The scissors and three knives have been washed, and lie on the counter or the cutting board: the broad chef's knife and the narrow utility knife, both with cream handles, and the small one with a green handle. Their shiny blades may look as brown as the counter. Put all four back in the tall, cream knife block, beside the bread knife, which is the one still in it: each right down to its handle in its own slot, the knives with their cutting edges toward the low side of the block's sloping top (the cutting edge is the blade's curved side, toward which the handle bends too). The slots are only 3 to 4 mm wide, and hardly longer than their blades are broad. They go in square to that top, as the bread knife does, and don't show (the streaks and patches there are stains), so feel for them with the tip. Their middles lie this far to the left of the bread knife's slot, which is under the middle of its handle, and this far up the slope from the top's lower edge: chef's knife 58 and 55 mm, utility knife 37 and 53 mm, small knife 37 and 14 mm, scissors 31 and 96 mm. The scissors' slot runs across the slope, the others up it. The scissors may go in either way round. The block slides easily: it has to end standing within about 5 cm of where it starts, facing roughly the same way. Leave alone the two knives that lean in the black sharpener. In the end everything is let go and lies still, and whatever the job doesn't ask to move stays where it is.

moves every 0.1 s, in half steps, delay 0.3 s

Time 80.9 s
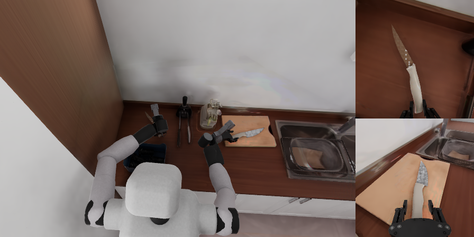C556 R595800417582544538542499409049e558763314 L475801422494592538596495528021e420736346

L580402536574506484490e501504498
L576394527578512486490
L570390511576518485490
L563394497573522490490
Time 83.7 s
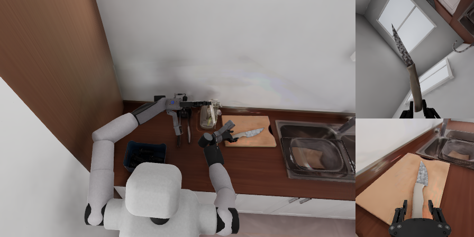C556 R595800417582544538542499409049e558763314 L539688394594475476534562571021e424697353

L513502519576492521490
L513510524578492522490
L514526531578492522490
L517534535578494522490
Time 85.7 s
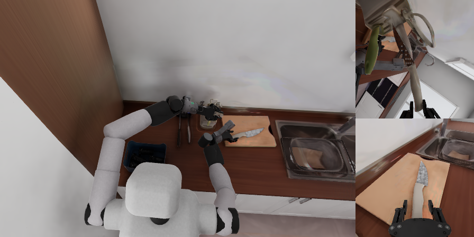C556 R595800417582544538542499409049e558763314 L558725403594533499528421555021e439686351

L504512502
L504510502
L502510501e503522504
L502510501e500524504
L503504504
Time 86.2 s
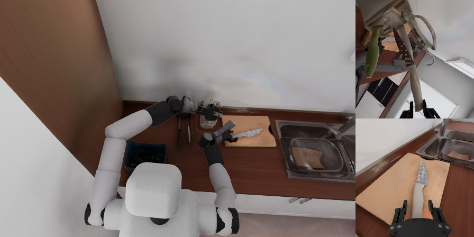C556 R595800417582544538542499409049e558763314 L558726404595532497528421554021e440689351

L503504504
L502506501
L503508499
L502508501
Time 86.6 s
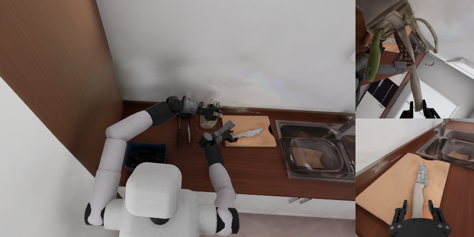C556 R595800417582544538542499409049e558763314 L558728405595532498528421554021e440691352

L502510501
L502510501e505522503
L500500500
L500500500500500500490
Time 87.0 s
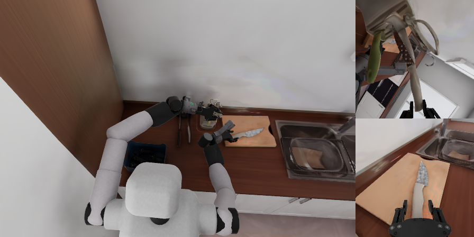C556 R595800417582544538542499409049e558763314 L558729405595531497528421554021e440693352

hold
hold
hold
hold
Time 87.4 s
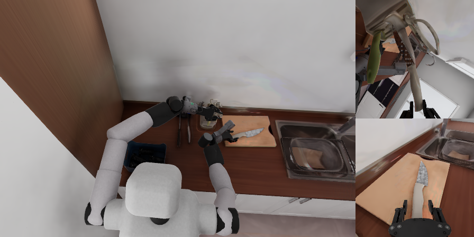C556 R595800417582544538542499409049e558763314 L558729405595532497529421554021e440694352

L494502499501502498490
L489502499499504497490
L488502501
L488502503499502497490
L486504502500504496490
L488504503
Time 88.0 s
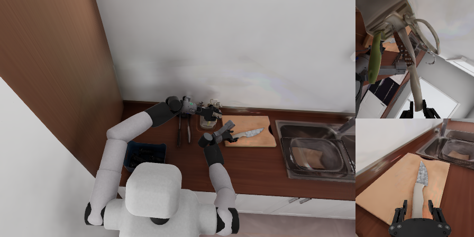C556 R595800417582544538542499409049e558763314 L557729405595531495529420553021e439695353

L488504503498502495490
L488502503499504493490
L489504504498502495490
L491504505498502495490
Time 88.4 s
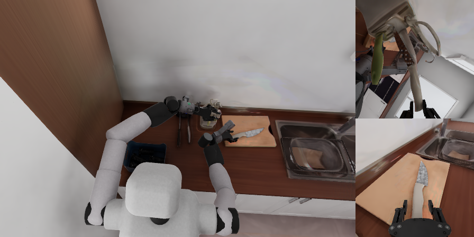C556 R595800417582544538542499409049e558763314 L555730405596528493528419552021e438697353

L491504505498504495490
L493504506
L500506504
L502508505
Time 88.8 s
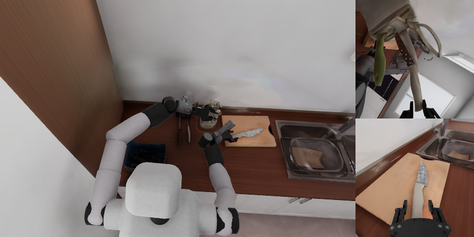C556 R595800417582544538542499409049e558763314 L552731407596525491526419552021e438700353

L503508504
L503506504
L502506505499502497490
L503506504
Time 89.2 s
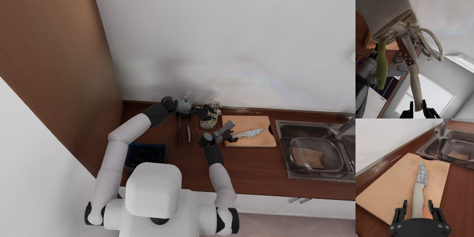C556 R595800417582544538542499409049e558763314 L552733408596525491526419552021e440702353

L502508505
L503508504
L503506504
hold
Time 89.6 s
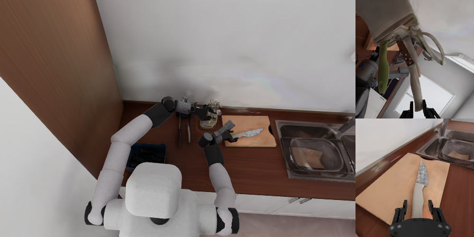C556 R595800417582544538542499409049e558763314 L552735409597524490526419552021e443705353

hold
L502498496
L502498496
hold
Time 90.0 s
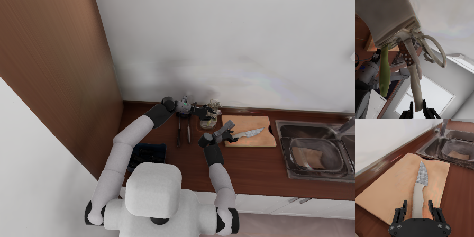C556 R595800417582544538542499409049e558763314 L552736410597524490525419552021e444706352

hold
hold
L503510508504490506507
L504520515507478512500
L498532519508476520500
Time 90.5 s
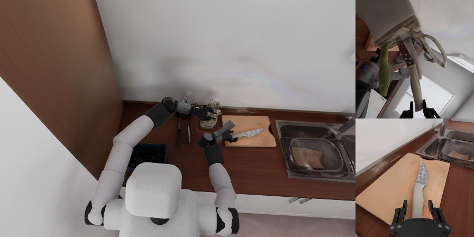C556 R595800417582544538542499409049e558763314 L552736410597524490525419553021e443705352

L496534518508478520500
L500532518508482515500
L499528515506486512500
L498526514505488509500
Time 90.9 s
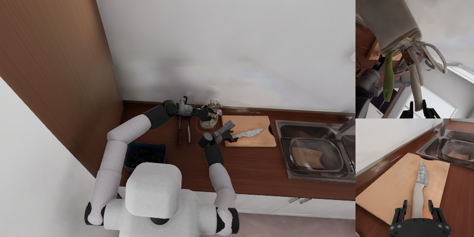C556 R595800417582544538542499409049e558763314 L553741414594532507524419553020e438700353

L498516508504494506500
L497514507502496505500e508486497
L498512510502494505500e510484498
L497516512506494507500
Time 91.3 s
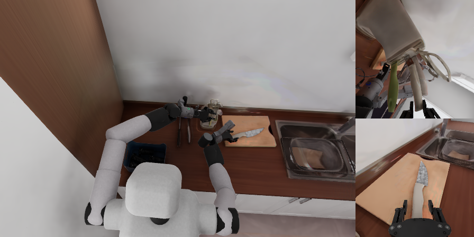C556 R595800417582544538542499409049e558763314 L554746416592537515524419553020e438697353

L498516510504494506500
L498516510504492506500
L498512508502494505500
L497506505
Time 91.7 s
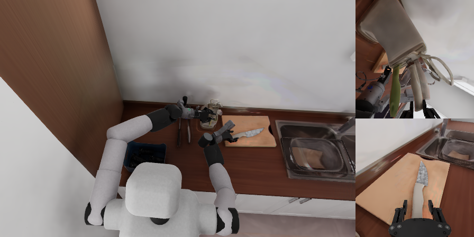C556 R595800417582544538542499409049e558763314 L554748417590540519525419553020e439695353

L497502505
L498502504
L498502504
hold
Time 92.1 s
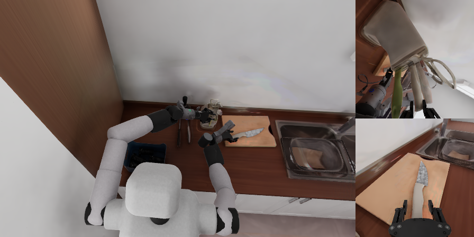C556 R595800417582544538542499409049e558763314 L554749418589541521525419553020e440695353

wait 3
L499502502502500501514
L499502502502500501512
L500500500500500500508
hold
hold
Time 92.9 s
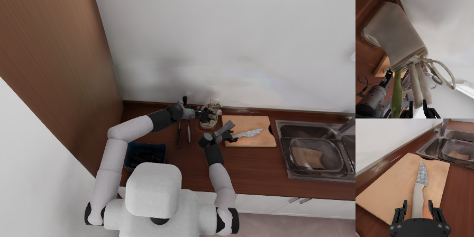C556 R595800417582544538542499409049e558763314 L553749418588541522525419552031e440695352

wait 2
L489492495
L480484491
L451456486
Re478510494 L430436480502498501500
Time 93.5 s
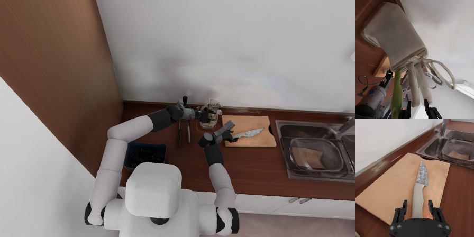C556 R595800417582544538542499409049e557763314 L553750418588542521525419553032e437693352

R495514497500506500500e458510504 L417432516503490499500
R485538490500514504500 L420442548501484498500
R489542495499508502500 L419454568500482500500
R496532503 L422456571500482500500
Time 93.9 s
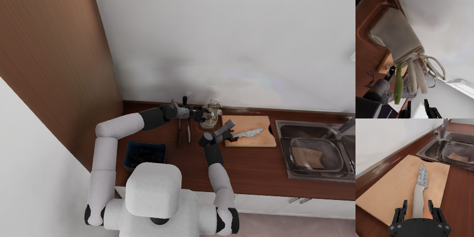C556 R595800417582543536541499409049e555763314 L541740416588541524524419553032e428686351

R504524502 L434462564500484500500
R501514503e477504502 L446468552502486501500e486484493
R499506502498500499460e479504499 L471482528502492501500e495486496
R497510496497500501460 L488494512
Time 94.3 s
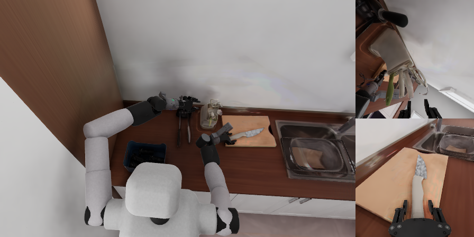C556 R594808416583544533537500407049e550763316 L527732429584542534517419556032e420682350

R499506497500500500462 L497500501
R498506499500500500472
R498506499498498499472
R498506499498498499472
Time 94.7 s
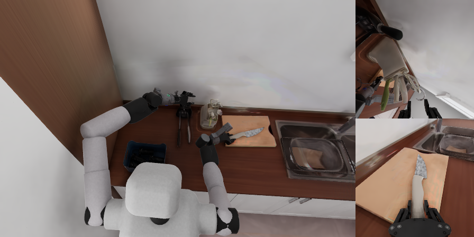C556 R594808417584544533537500407029e548763316 L523730433583542537516419556032e419680349

R500492500500496500490
R501480498500494500490
R505464498500494500490
R509454500501494498490
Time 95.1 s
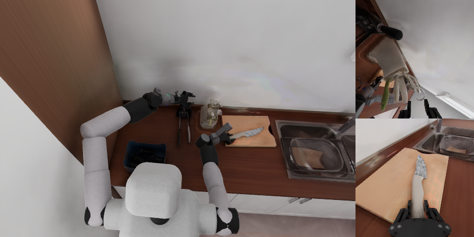C556 R593808417583544534538499407029e548764316 L523730433583542537516419556032e419680349

R508466502e497510483
R507484499e489508490
hold
hold
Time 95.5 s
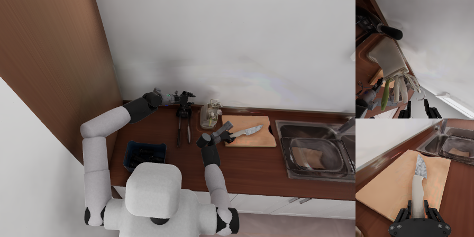C556 R594801417582544537542499409029e550765313 L523730433583542537516419556032e419680349

R502494501
R502494501
hold
hold
